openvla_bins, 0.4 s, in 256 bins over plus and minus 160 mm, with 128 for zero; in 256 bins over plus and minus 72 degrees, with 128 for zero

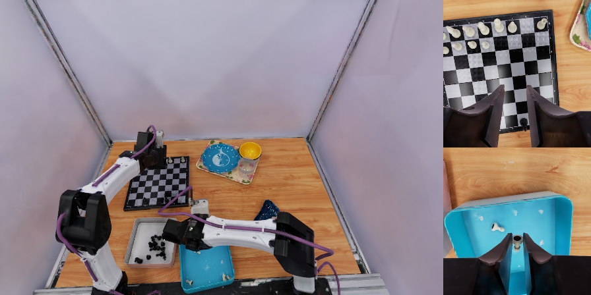R -64 337 769, 3 22 98, 99 -11 0, 15. L -265 72 931, 5 -2 100, 100 1 -5, 30. Camera 886, 1 -67 -74

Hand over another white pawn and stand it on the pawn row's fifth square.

125 124 122 126 113 72 26 174 170 64 91 133 123 88
